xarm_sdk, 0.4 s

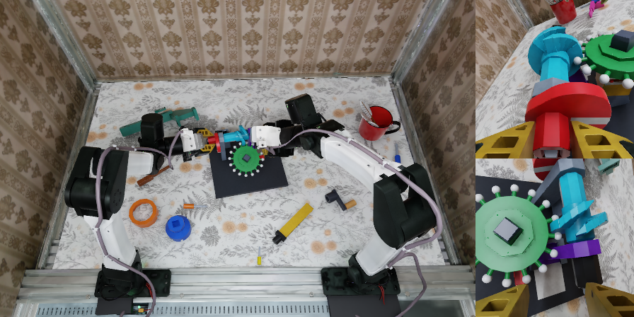R 364 -63 150, 37 58 -73, 89 2 46, 39. L 393 100 114, 31 -92 -25, -89 -18 -42, 22. Camera -161 0 965, 50 2 -87, 0 -100 -2
right.set_servo_cartesian([364.0, -62.7, 149.8, 147.6, -30.8, 109.0])
right.set_gripper_position(357)
left.set_servo_cartesian([392.8, 100.1, 114.5, -120.6, -60.8, -134.2])
left.set_gripper_position(201)

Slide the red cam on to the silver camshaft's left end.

right.set_servo_cartesian([328.5, -117.8, 157.6, 164.5, -28.3, 78.7])
right.set_gripper_position(356)
left.set_servo_cartesian([388.0, 100.3, 110.8, -176.9, -73.0, -82.3])
left.set_gripper_position(151)
